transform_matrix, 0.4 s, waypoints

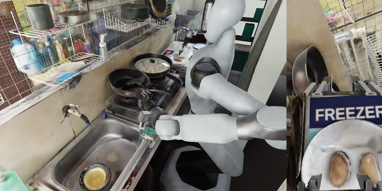R 371 -733 323, 31 -1 -95, 0 -100 0, 64. L 299 271 487, 79 -61 1, -22 -27 94, 30. Camera -82 953 998, 37 -73 -57, -89 -46 0
right matrix: 0.951 -0.004 0.310 0.371 -0.002 -1.000 -0.006 -0.733 0.310 0.005 -0.951 0.323; gripper: 0.064
left matrix: 0.574 -0.218 0.790 0.299 0.742 -0.271 -0.614 0.271 0.348 0.938 0.006 0.487; gripper: 0.030

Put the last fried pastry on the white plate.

right matrix: 0.952 -0.004 0.307 0.344 -0.002 -1.000 -0.007 -0.723 0.307 0.006 -0.952 0.374
left matrix: 0.575 -0.218 0.789 0.299 0.741 -0.271 -0.615 0.271 0.348 0.938 0.006 0.486; gripper: 0.031
